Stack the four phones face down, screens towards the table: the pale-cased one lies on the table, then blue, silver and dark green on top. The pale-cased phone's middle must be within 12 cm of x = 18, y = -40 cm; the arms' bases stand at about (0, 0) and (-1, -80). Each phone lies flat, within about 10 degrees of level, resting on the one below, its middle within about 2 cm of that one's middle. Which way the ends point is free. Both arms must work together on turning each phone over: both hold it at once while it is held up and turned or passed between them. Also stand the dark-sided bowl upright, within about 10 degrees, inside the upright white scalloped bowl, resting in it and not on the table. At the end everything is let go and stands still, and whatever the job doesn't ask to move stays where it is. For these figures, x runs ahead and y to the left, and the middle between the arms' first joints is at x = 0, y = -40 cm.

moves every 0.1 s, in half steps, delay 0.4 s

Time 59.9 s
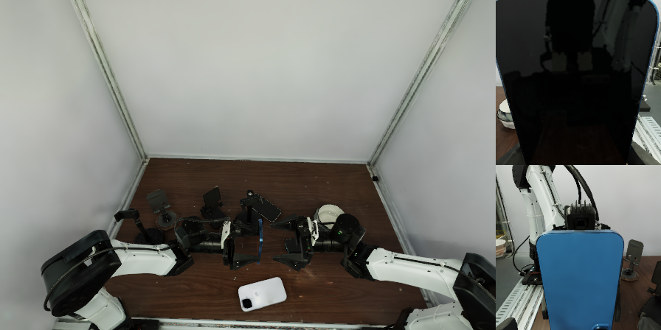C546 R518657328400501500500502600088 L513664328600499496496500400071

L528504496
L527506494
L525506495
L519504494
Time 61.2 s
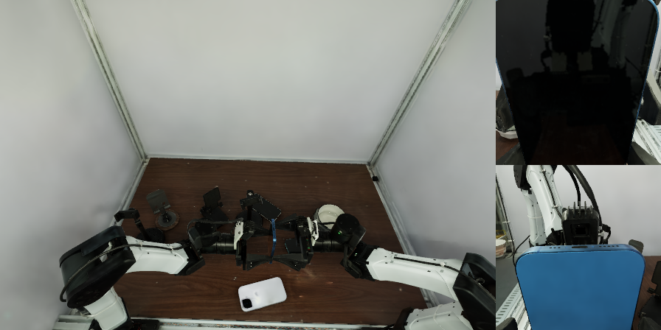C546 R518657328400501500500502600088 L519664329600498497497500400071

L500496500
hold
hold
hold
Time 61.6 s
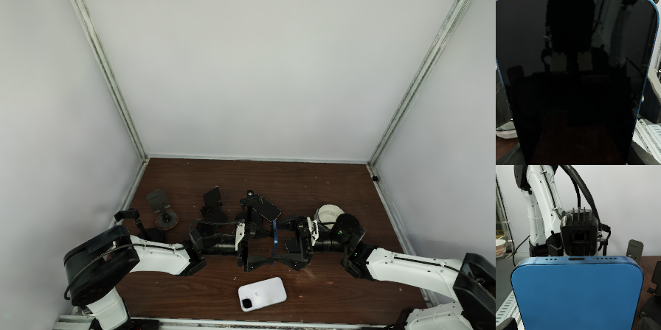C546 R518657328400501500500502600088 L520665328600498497496499400071

R500500500500500500469
R500500500500500500469
R500500500500500500480
R500500500500500500488
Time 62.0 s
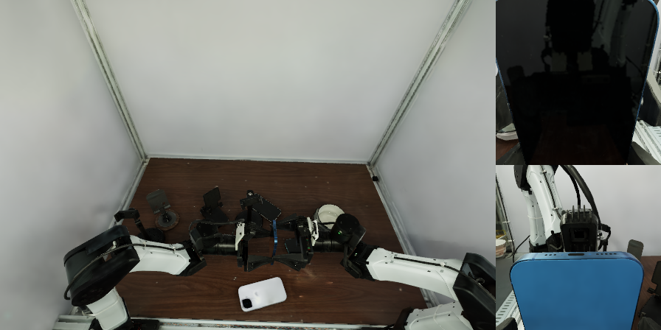C546 R518657328400501500500502600088 L520665328600498496496499400071

R500500500500500500488
R500500500500500500488
hold
hold
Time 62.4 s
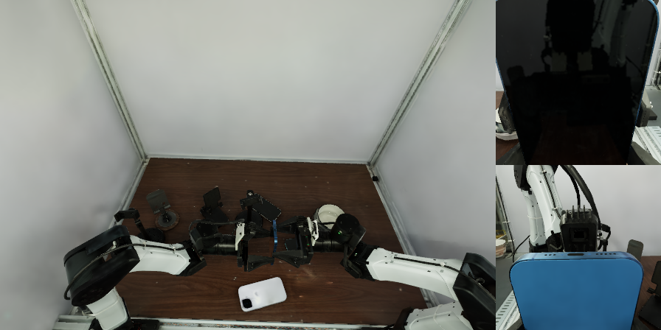C546 R518657328400501500500502600070 L520665328600498496496499400071

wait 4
L500500500498500501519
L500500500498500501519
L499500498498500501516
R502494499 L497508499
R502490499 L496510498
R502490499 L496510498
R502490499 L489510497
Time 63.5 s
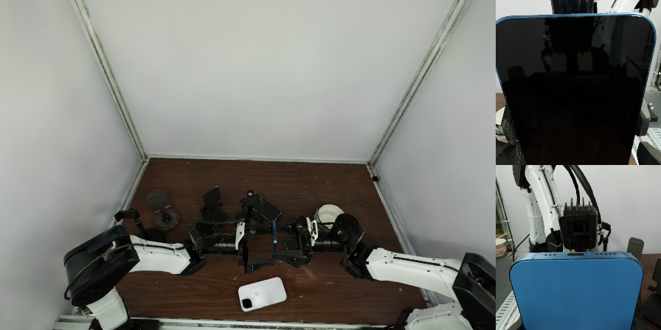C546 R518658328400503500500503600070 L521663328600497496496500400087

R502492499 L483510498
R502492499 L474510499
R502492499 L465512499
R499502494506500490490 L457514497
R496514489505498476490 L451516498
R493528483506496462490 L447514496
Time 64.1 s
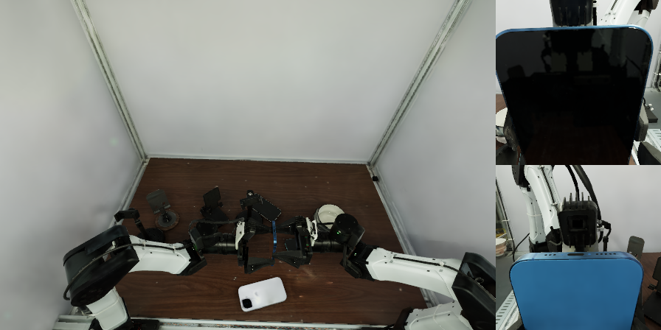C546 R518658328400503500500503600070 L520663328600496496496500400088

R489536481507494452490 L446514494
R488550475505494444490 L448512493
R490566471501494437490 L447510491
R496576470501494433490 L447510491
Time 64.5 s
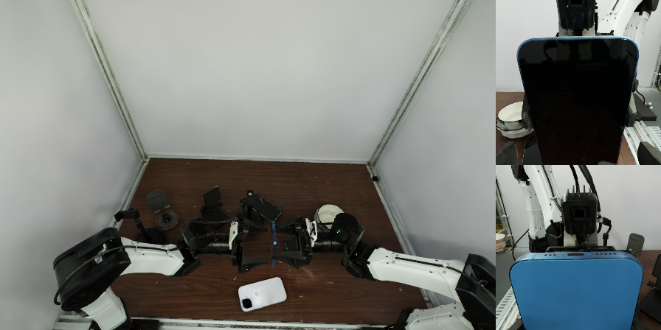C546 R518659328400509500500501600070 L514663329600497498498500400088

R499576470501494433490 L447510491499506503500
R502578471501494433490 L448508490498506504500
R504586470500494431490 L449510492496504505500
R508590470499494429490 L451508491494504506500
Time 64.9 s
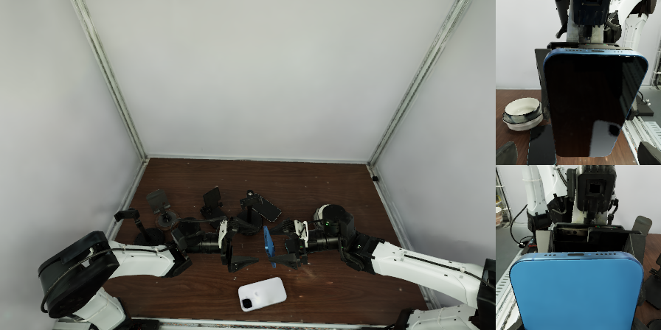C546 R515661326404527498497497600070 L508662329600496499499500400088

R510584469501492430490 L452510493493504508500
R510578469501492430490 L453512495492504509500
R514572469502492432490 L453516495491504512500
R516572468502494432490 L455520494489504513500
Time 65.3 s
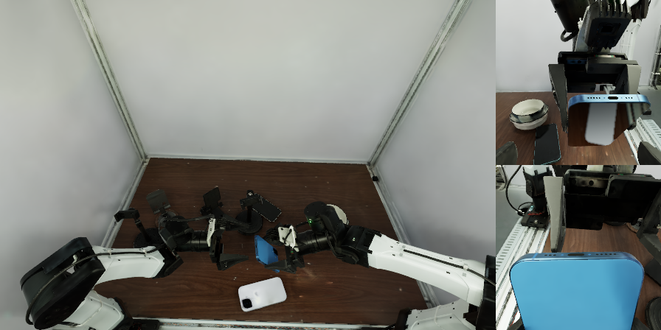C546 R513668323414551497493494600071 L501659330600494499499502400088

R521572467501494430490 L455522494489504513500
R522570466501494430490 L455524494489504513500
R525568467501494430490 L455528494486504512500
R529566467501494430490 L456526495486504512500
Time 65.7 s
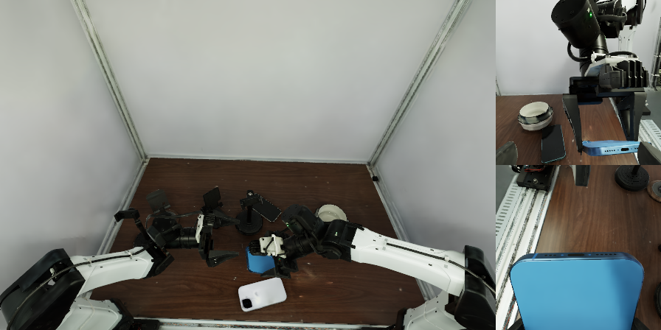C546 R510675320432573496488494599071 L495655330600493500500504400088

R533564465503494429490 L458526494486506512500
R536564466502494427490 L458524494486506512500
R539566464502494427490 L458522494488506511500
R545564470501496437490 L465522492488506511500
